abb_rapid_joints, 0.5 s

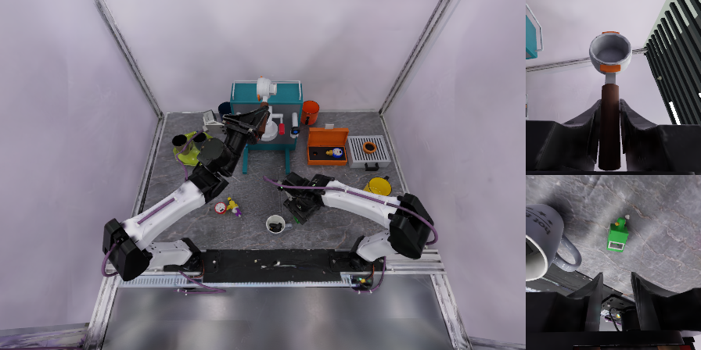R joints 52 83 57 -55 4 11, 146 -114 78, 14 10 -99, 67 -74 2, 39. L joints -44 70 60 26 -19 -84, 315 33 450, 88 -40 27, -25 10 96, 22. Camera -171 29 951, 50 1 -87, 0 -100 -1
T_ROB_R: MoveAbsJ [52.1,82.7,56.9,-54.9,3.6,10.6], vmax, fine, tool0;
T_ROB_R: g_MoveTo 38.6;
T_ROB_L: MoveAbsJ [-43.5,69.7,60.0,26.2,-18.5,-83.7], vmax, fine, tool0;
T_ROB_L: g_MoveTo 21.9;

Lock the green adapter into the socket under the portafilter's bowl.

T_ROB_R: MoveAbsJ [51.7,83.3,53.4,-48.3,6.6,23.5], vmax, fine, tool0;
T_ROB_R: g_MoveTo 39.5;
T_ROB_L: g_MoveTo 0.0;
